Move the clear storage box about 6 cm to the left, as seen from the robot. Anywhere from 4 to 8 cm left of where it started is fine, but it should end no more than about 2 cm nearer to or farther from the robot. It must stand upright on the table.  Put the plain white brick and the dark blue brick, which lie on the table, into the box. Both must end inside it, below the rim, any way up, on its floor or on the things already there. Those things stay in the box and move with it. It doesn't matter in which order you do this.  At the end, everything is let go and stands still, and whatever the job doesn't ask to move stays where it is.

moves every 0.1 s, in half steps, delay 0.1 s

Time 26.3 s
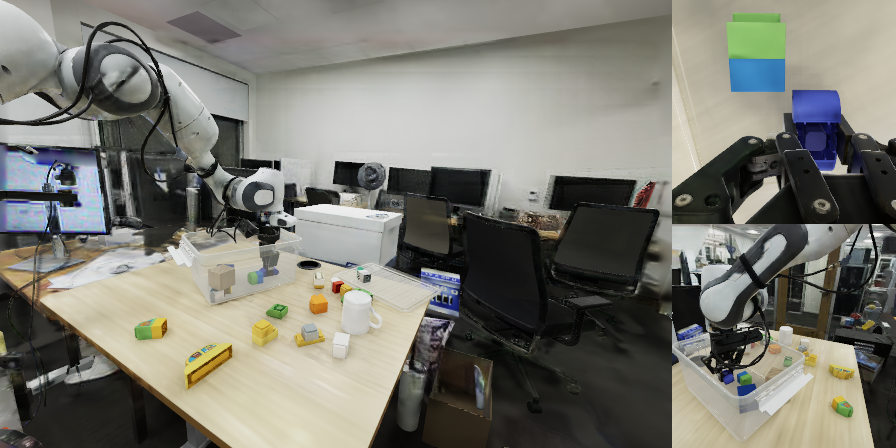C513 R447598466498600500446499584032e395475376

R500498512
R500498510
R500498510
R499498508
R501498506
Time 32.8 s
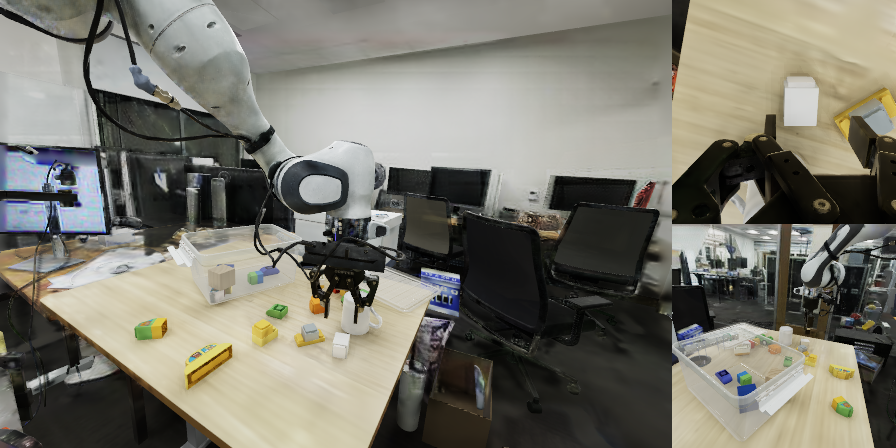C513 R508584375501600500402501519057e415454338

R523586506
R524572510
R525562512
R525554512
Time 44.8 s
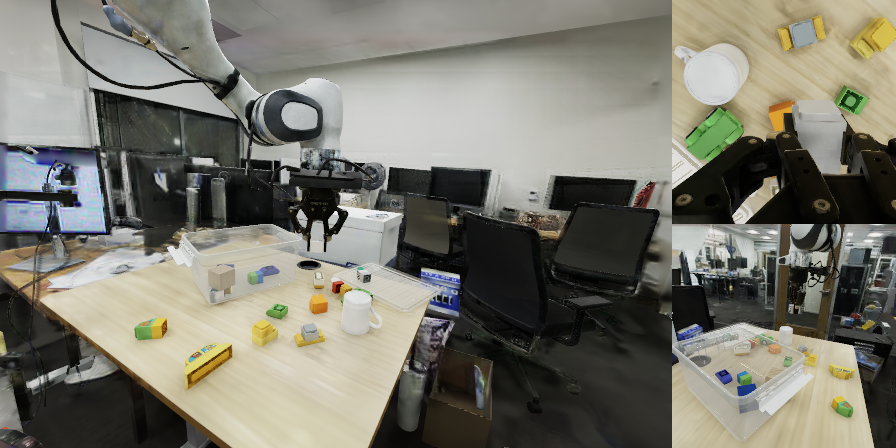C513 R487551403500600501400500490032e398440338

R380502620498498500490
R384500621500498500490
R385500623500498500490
R387498625500498500490
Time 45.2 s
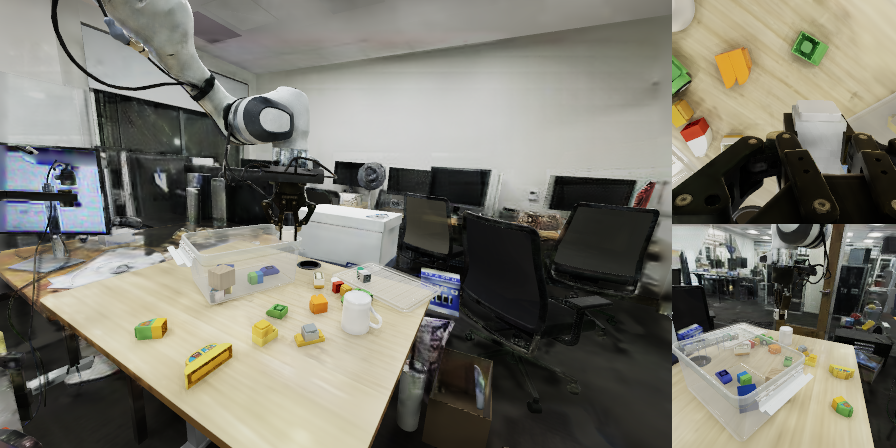C513 R467552422499600500401499487032e392439342

R387498625500498498490
R390498628500498498490
R393498634500498500490
R397512637500498500490
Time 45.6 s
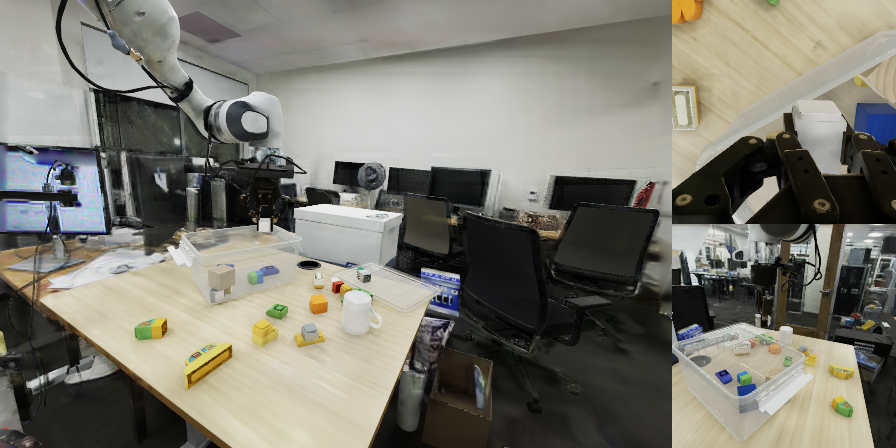C513 R448551440500600500401500484032e388440347

R402526638
R417568621498500502490
R433602608
R464644578
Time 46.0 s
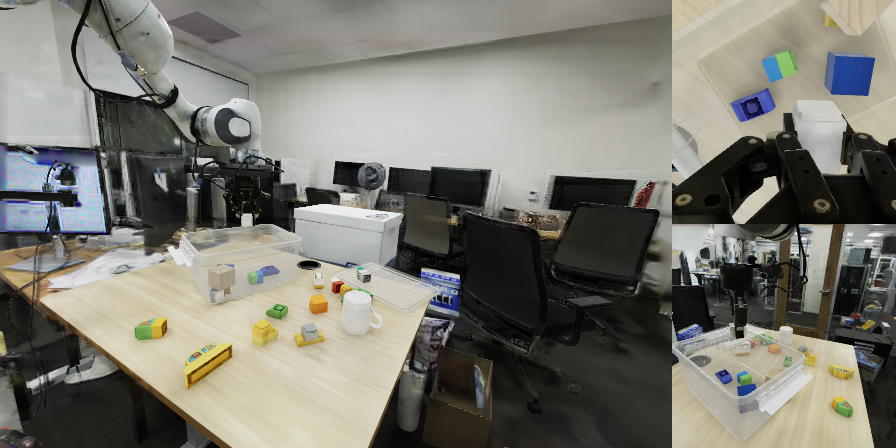C513 R431556456501600500402501481032e387444355

R487670559
R506676542
R514668532
R516638530
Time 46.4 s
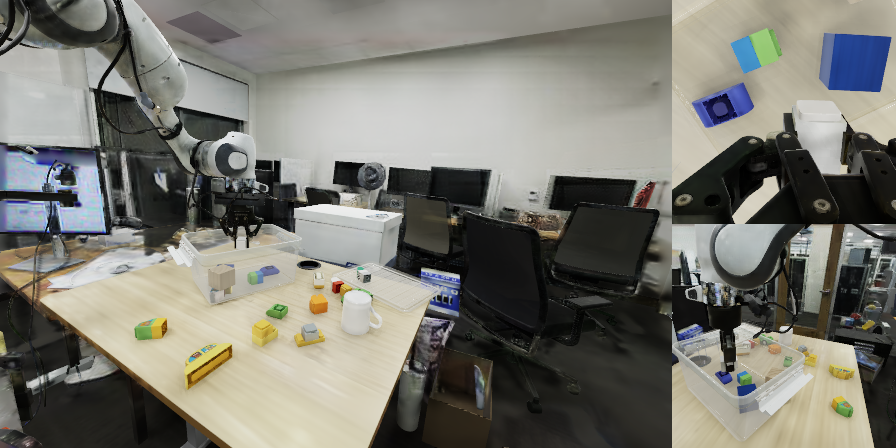C513 R428580460499600499402499480032e390454364

R516612530
R514580530
R511558528
R511536528
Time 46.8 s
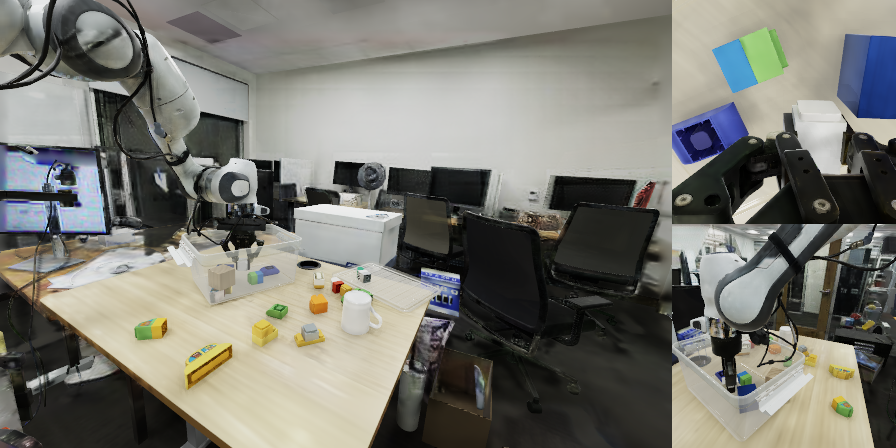C513 R428594460499600499402499481032e393461369

R513522524
R513514524
R512510522
R512510520
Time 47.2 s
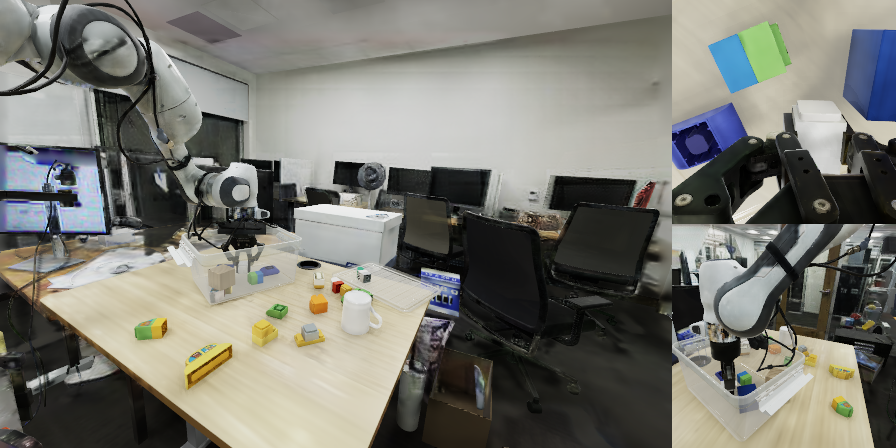C513 R428595461499600499402499481032e394463370

R510512519
R509512515
R506512511
R503506508
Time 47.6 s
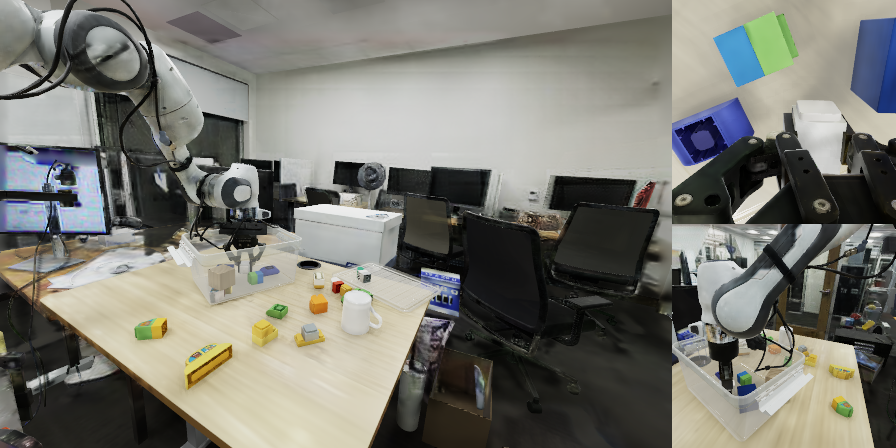C513 R429597463500600500402500482032e394465371

R503502504
hold
R500496498
R497496496
